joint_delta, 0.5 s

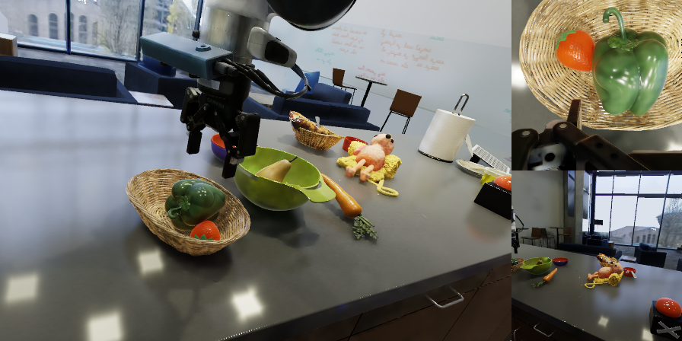R joints 5 12 42 -117 -10 127 121, 406 414 120, 0 0 -100, 94 35 0, 87. Camera -6 574 314, 79 -47 -39, -41 -88 23

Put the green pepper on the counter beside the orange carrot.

R504551486490456545476500
